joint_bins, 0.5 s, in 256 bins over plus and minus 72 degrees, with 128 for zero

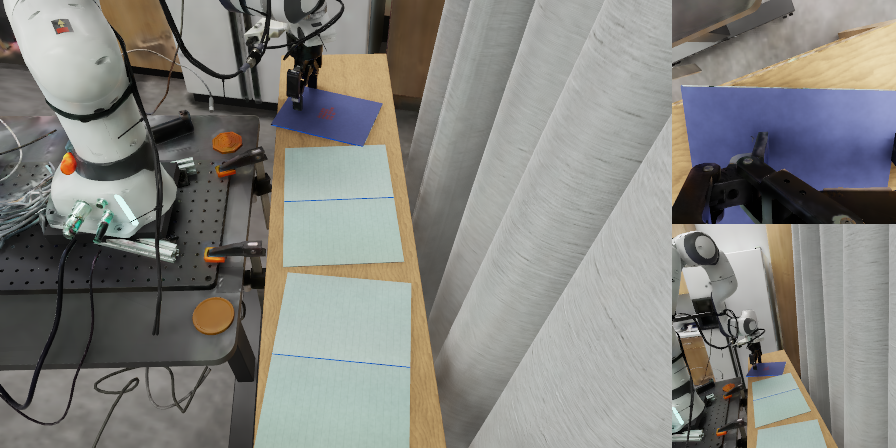R joints 29 22 14 -143 -22 158 85, 299 313 25, -5 -10 -99, 36 93 -11, 87. Camera 340 -615 748, 2 62 -79, 100 -3 0

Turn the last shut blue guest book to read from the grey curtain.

127 126 127 124 123 131 123 253
